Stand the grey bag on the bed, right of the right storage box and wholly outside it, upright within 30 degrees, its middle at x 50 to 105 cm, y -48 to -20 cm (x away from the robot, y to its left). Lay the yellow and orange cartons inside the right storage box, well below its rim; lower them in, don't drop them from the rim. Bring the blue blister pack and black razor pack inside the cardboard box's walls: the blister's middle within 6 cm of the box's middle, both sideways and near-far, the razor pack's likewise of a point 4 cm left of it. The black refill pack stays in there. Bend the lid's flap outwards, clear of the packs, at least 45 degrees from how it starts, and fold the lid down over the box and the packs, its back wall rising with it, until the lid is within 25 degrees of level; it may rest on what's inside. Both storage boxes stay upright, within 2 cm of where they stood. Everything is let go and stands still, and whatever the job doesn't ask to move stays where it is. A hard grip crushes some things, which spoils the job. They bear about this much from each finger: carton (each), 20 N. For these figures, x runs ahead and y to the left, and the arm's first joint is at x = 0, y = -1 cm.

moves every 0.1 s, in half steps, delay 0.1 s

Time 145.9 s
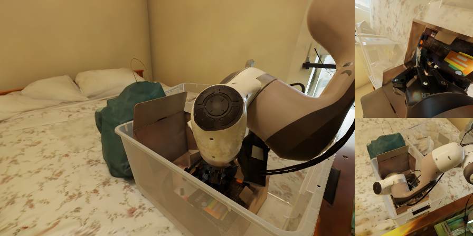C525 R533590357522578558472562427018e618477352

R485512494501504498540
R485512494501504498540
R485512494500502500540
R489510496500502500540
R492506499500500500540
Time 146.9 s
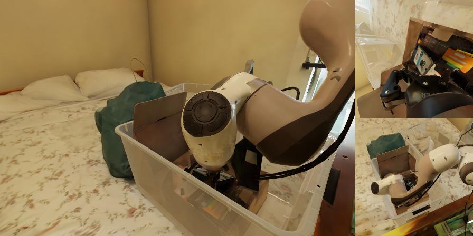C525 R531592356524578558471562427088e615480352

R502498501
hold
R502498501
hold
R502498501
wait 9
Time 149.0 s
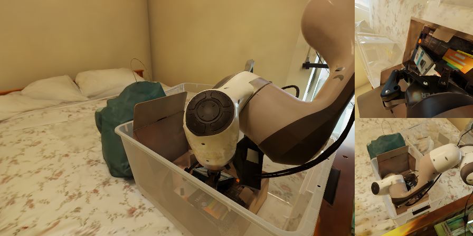C525 R530591356521579558476561425081e617478352

R490468528480458497493
R493478536478456496489
R496490541479454494494
R497502542479452494488
R497510542479452494493
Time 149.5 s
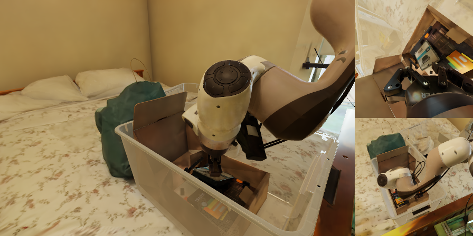C525 R527587362507586551501551414067e624472357

R496512541479454494488
R496512541481454495494
R492510540478454496490
R492510540478454496494
R491510537476454495489
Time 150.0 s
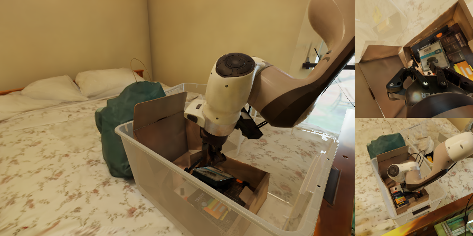C525 R525590371496591540530540413049e629469362

R491510535476456495493
R490512526476460495493
R490510522478464496500
R487512517478468496500
R484514513478468496500
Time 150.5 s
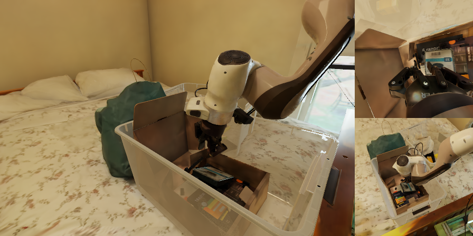C525 R524592378490595529553530420040e632469368

R480520514476468495495
R475526514476466495495
R472528511476470495495
R469526510477474498500
R466520505479482499500
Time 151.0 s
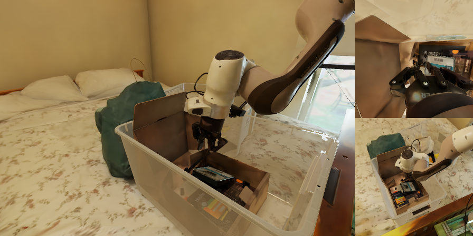C525 R525595383489598518572520433033e633470373

R466514500483488500500
R467510496485494501500
R469506493487498501500
R470504493489502502500
R472502494489504502500
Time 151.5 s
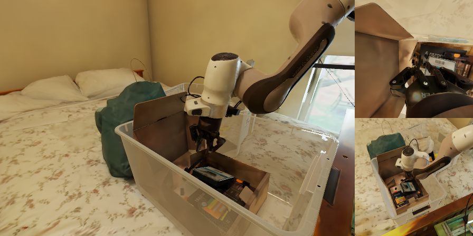C525 R524597383489598514577517438033e632472377

R474502495490504503500
R477504498491504501500
R485504501494502500500
R494504500
hold
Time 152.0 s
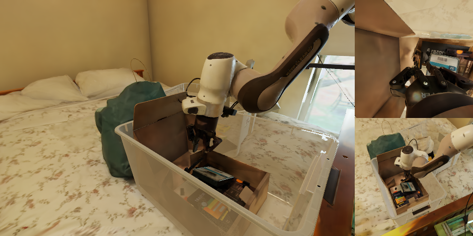C525 R520597383488599509575515436033e631474378

R504500500
R505498498
R506496500
R506496500
R508496503
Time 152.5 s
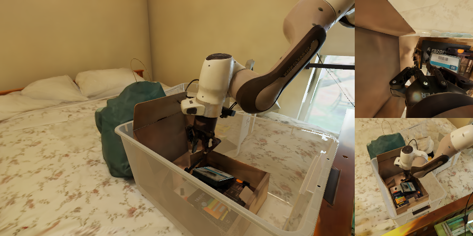C525 R520598382488599508576515436033e630474379

R506496502
R503496503
R503496503
R504496501
R504496501
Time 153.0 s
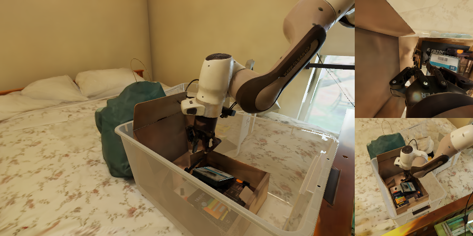C525 R520598383489599509576514436033e630474379

R502496501
R502498501
hold
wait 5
R502516501509502510500
R501530498518502520500
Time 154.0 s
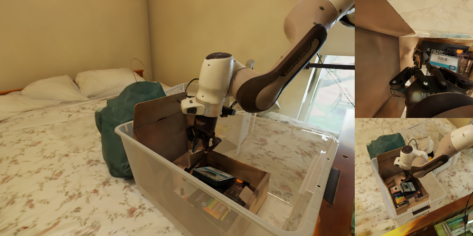C525 R520598383489599509576515436033e630474378

R497540497523502525500
R498544493523502525500
R499532491514500520500
R496524494508500514500
R492518499503500510500
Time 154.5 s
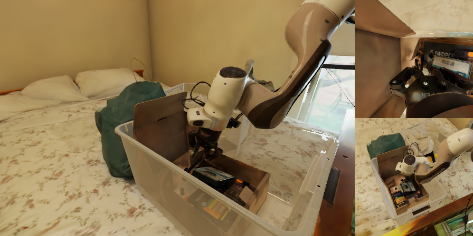C525 R520605383479595521573530438033e628474375

R489518500502500507500
R490516498500498506500
R489520496500498506500
R485524494498498506500
R485530494498498506500
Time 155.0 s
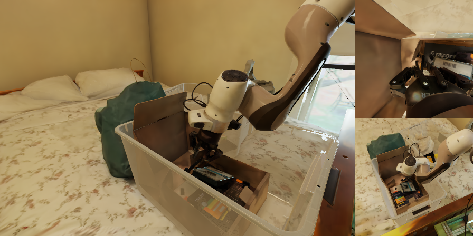C525 R520605384479595523572531438033e627474374

R483532494498498506500
R482530491497498508500
R482528491495498507500
R481524489495498507500
R483522489496498505500
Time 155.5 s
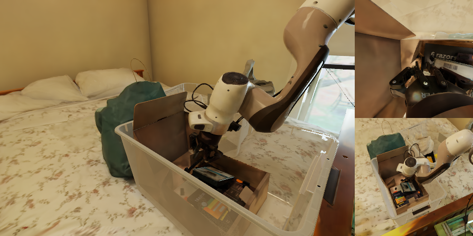C525 R521607385478595523572532438033e626475374

R483520489496498505500
R483520489496498505500
R484518492498498506500
R484514496
R489506500
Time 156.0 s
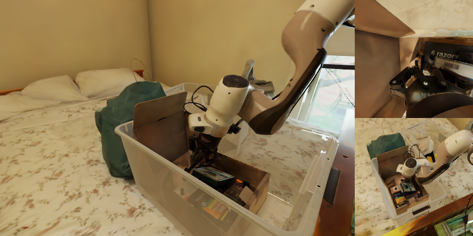C525 R519609383476595522572532438033e625476375

R493500502
R497496503
R499496502
hold
hold
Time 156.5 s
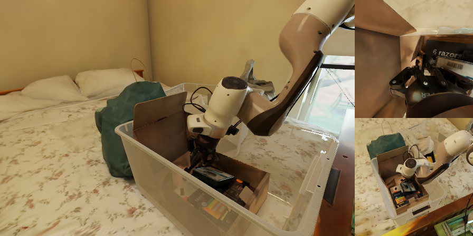C525 R518610383475594522571533438033e625477376

hold
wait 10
R503500499500500500467
R503500499500500500467
R503498499500500500470
R502498501500500500481
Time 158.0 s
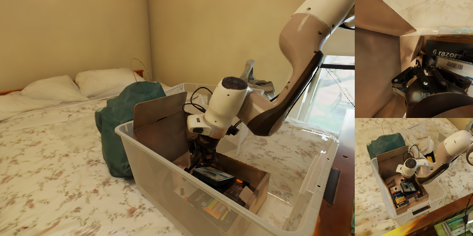C525 R518610383476594522571533438011e625477376

R502498501500500500490
R500496500500500500490
R500496500500500500490
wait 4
R505472498
R509448493
R511422487
